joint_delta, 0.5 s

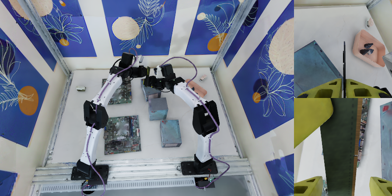R joints 22 115 95 -24 -30 34, 475 -30 190, 40 70 -59, 19 -69 -70, 46. L joints -24 135 135 -39 30 -22, 536 -27 230, 41 -72 -56, -42 -70 58, 2. Camera -131 5 1002, 53 -3 -85, -4 -100 1

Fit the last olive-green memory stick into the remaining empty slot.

R483466487474486485499 L519499479512494518498
